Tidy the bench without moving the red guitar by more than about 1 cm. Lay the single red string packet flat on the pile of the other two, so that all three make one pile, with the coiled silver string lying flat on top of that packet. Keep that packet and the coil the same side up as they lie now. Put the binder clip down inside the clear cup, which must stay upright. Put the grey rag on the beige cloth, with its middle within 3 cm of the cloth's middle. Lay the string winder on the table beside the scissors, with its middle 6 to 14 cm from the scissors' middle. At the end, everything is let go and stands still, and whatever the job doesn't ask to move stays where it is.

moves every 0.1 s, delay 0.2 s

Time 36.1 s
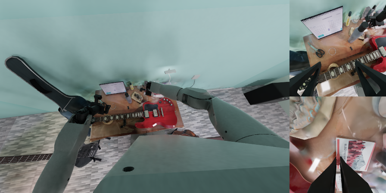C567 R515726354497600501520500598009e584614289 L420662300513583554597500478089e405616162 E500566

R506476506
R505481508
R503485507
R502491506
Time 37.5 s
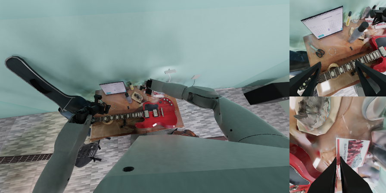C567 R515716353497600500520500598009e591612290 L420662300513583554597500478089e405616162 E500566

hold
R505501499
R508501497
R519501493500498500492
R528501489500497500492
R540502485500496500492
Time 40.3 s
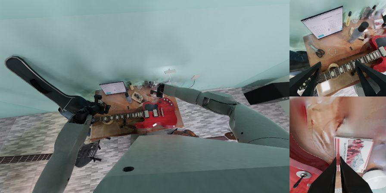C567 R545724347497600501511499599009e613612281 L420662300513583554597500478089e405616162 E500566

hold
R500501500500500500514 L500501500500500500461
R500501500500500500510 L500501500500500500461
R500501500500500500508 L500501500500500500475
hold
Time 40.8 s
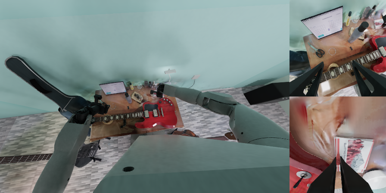C567 R545724347497600501511499599014e613612281 L420662300513583554597500478065e405616162 E500566

hold
hold
hold
hold
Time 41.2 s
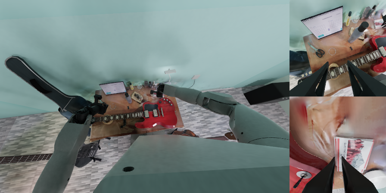C567 R545724347497600501511500599018e613612281 L421662300513583554597500478049e405616162 E500566

R500497500 L502505497
R500492500 L505508495500499500500
R501481501 L511517488499497500500
R500472500 L517524482498495499500e512501485
R508463499502503501500 L524535471497493499500e520501477
R513459495503507503500 L529541465497492499500
R522462479504513507500 L530545462498490500500
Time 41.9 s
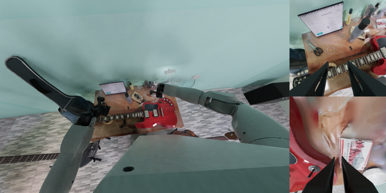C567 R543717344497600499510501599018e617610280 L425668297509583554598500483049e410618159 E500566

R530467468506517509500 L536550459497490498500e541505470
R537471450505521511500e561504425 L533549459496490498500e536501474
R540470439505523513500e562500412 L528549461496491499500
R541462436507526515500e562493404 L524542467497491500500
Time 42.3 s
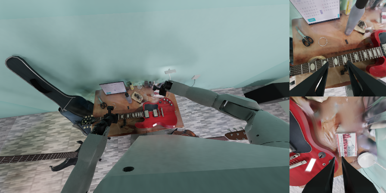C567 R548700343487599509527495596018e632607271 L439685283503585553600499495049e424619148 E500566

R545452434509529517500e565482396 L524538470497492500500
R548445432510531517500e567469394 L521532477498494499500e520502491
R552441428510533518500e569454393 L513529484499495500500e512502496
R552440426510533518500e568443399 L504528494
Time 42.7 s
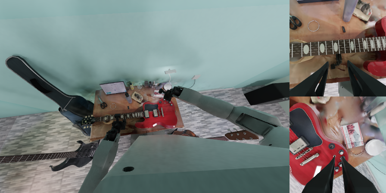C567 R556694330478596516544495590018e646607253 L450700271498587550600498506049e436619142 E500566

R555440427510534517500e567431405 L499528501
R552442432509532515500e561427416 L499521503
R547444437508530514500e555424428 L500512506
R541452444506526511500e547430442 L501506503
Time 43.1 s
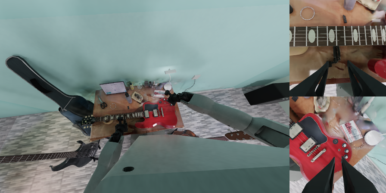C567 R562685320469591526559497581018e656602237 L451711267496588548600499509049e439620142 E500566

R535460452504521508500e538437455 L501504501e493502504
R527471462503516505500e528450468 L500503500e493501503
R518482472501510503500e518465480 L500503500
R510493482499504501500e509482490 L498502500
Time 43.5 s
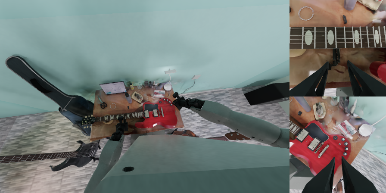C567 R571675311466586538573499568018e666590225 L452712268497587549600498509049e439621143 E500566

R504500493 L498502500
R499502499 L499502500
L499502500
hold
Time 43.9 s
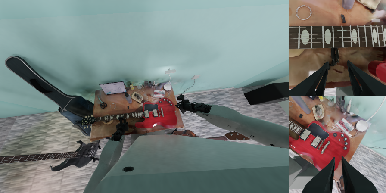C567 R575671304467586540577500564018e671581220 L453713268497587548600498509049e438621144 E500566

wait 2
L498505501500500500509
L495510502500501500509
L493518504500502500505
L491524507
L494524507
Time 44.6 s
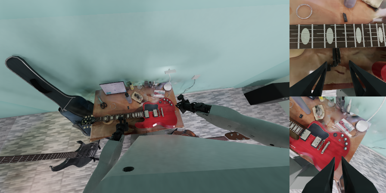C567 R575671304467586540577500564018e671581220 L451715268497587548600499509057e437622145 E500566

L498522508
L503518505
L502515504
L501511503
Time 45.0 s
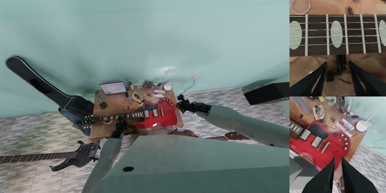C567 R575671304467586540577500564018e671581220 L448724271496587548600500508057e435625149 E500566

L502509503
L503505502
L504503501
L504501500
